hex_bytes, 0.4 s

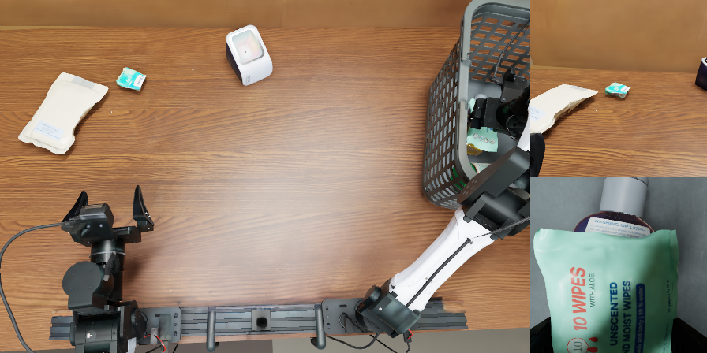R 554 820 394, 5 97 23, 98 0 -21, 68. L -270 712 182, -10 9 99, 99 -3 11, 98. Camera 903, 3 95 30, 100 -3 0

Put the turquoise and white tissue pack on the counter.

7CB77E5867FB8248036A5800800800800800800010
